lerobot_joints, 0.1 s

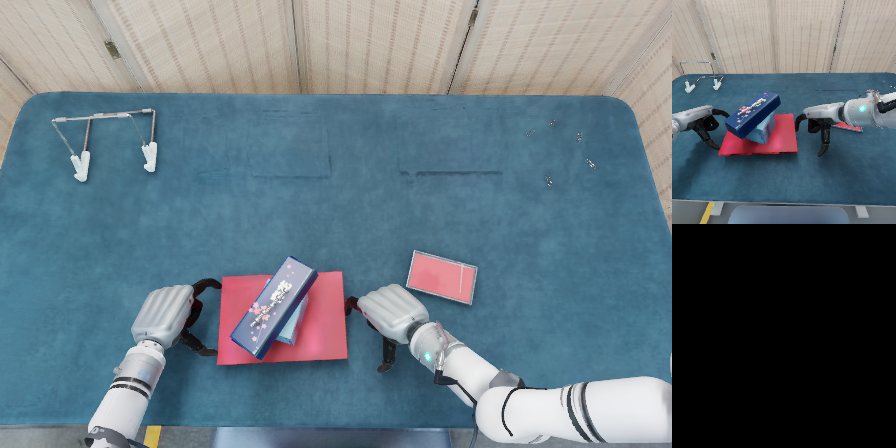R joints 57 -83 7 -104 -28 41 -41, 327 -66 59, -44 51 -74, 86 49 -17, 104, tips -23 69 135, -35 161 136, -34 87 88, -48 86 75, -63 84 62. L joints -31 -88 -6 -98 44 65 4, 363 200 46, 0 -69 -72, 100 2 -1, 105, tips 13 72 134, 26 168 135, 35 91 91, 42 91 65, 60 93 55. Camera 202 -11 863, 39 0 -92, 0 -100 1
{"right_j1.pos": 56.9, "right_j2.pos": -82.9, "right_j3.pos": 7.4, "right_j4.pos": -104.1, "right_j5.pos": -28.1, "right_j6.pos": 41.0, "right_j7.pos": -41.0, "right_grip.pos": 100, "right_thumb_x.pos": -23.5, "right_thumb_y.pos": 68.8, "right_thumb_z.pos": 134.5, "right_index_x.pos": -34.6, "right_index_y.pos": 160.9, "right_index_z.pos": 135.5, "right_middle_x.pos": -34.0, "right_middle_y.pos": 86.9, "right_middle_z.pos": 87.8, "right_ring_x.pos": -48.4, "right_ring_y.pos": 86.0, "right_ring_z.pos": 75.2, "right_little_x.pos": -63.3, "right_little_y.pos": 84.4, "right_little_z.pos": 61.9, "left_j1.pos": -30.9, "left_j2.pos": -87.8, "left_j3.pos": -6.0, "left_j4.pos": -97.6, "left_j5.pos": 44.0, "left_j6.pos": 64.6, "left_j7.pos": 4.0, "left_grip.pos": 100, "left_thumb_x.pos": 13.2, "left_thumb_y.pos": 71.6, "left_thumb_z.pos": 134.1, "left_index_x.pos": 26.3, "left_index_y.pos": 167.9, "left_index_z.pos": 135.0, "left_middle_x.pos": 35.1, "left_middle_y.pos": 90.9, "left_middle_z.pos": 90.8, "left_ring_x.pos": 42.3, "left_ring_y.pos": 91.4, "left_ring_z.pos": 65.2, "left_little_x.pos": 60.1, "left_little_y.pos": 93.0, "left_little_z.pos": 55.2}

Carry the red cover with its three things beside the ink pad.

{"right_j1.pos": 52.8, "right_j2.pos": -81.3, "right_j3.pos": 7.6, "right_j4.pos": -106.5, "right_j5.pos": -31.9, "right_j6.pos": 41.8, "right_j7.pos": -39.7, "right_grip.pos": 100, "right_thumb_x.pos": -23.5, "right_thumb_y.pos": 68.8, "right_thumb_z.pos": 134.5, "right_index_x.pos": -34.6, "right_index_y.pos": 161.2, "right_index_z.pos": 135.5, "right_middle_x.pos": -34.0, "right_middle_y.pos": 86.9, "right_middle_z.pos": 87.8, "right_ring_x.pos": -48.4, "right_ring_y.pos": 86.0, "right_ring_z.pos": 75.2, "right_little_x.pos": -63.3, "right_little_y.pos": 84.4, "right_little_z.pos": 61.9, "left_j1.pos": -34.5, "left_j2.pos": -92.1, "left_j3.pos": -7.5, "left_j4.pos": -98.7, "left_j5.pos": 41.2, "left_j6.pos": 65.3, "left_j7.pos": 7.1, "left_grip.pos": 100, "left_thumb_x.pos": 13.2, "left_thumb_y.pos": 71.6, "left_thumb_z.pos": 134.1, "left_index_x.pos": 26.3, "left_index_y.pos": 168.0, "left_index_z.pos": 135.0, "left_middle_x.pos": 35.1, "left_middle_y.pos": 90.9, "left_middle_z.pos": 90.8, "left_ring_x.pos": 42.3, "left_ring_y.pos": 91.4, "left_ring_z.pos": 65.2, "left_little_x.pos": 60.1, "left_little_y.pos": 93.0, "left_little_z.pos": 55.2}
